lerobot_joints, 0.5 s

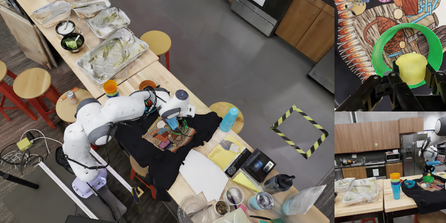R joints -14 14 -8 -115 2 130 -6, 555 -219 103, 0 0 -100, 29 96 0, 38. Camera 19 -553 1449, 36 29 -89, 64 -77 1
{"j1.pos": -13.7, "j2.pos": 14.3, "j3.pos": -8.2, "j4.pos": -114.9, "j5.pos": 1.9, "j6.pos": 130.1, "j7.pos": -6.2, "grip.pos": 43}

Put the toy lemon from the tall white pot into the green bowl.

{"j1.pos": -14.0, "j2.pos": 17.6, "j3.pos": -7.9, "j4.pos": -116.5, "j5.pos": 2.7, "j6.pos": 135.1, "j7.pos": -6.8, "grip.pos": 43}
